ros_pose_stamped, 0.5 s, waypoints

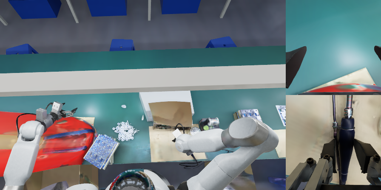R 280 -312 21, 13 -23 -96, 50 -83 26, 29. L 528 447 195, 73 -32 -60, -39 -92 1, 98. Camera 76 -39 1175, 47 0 -88, -3 -100 -2
right_pose: {position: {x: 0.2798, y: -0.3124, z: 0.0209}, orientation: {x: 0.955, y: 0.265, z: 0.032, w: 0.130}}
right_gripper: {position: 0.0286}
left_pose: {position: {x: 0.5283, y: 0.4473, z: 0.1946}, orientation: {x: 0.877, y: -0.179, z: 0.436, w: 0.092}}
left_gripper: {position: 0.0984}

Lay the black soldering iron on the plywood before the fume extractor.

right_pose: {position: {x: 0.2817, y: -0.3041, z: 0.0351}, orientation: {x: 0.932, y: 0.337, z: 0.042, w: 0.126}}
right_gripper: {position: 0.0096}
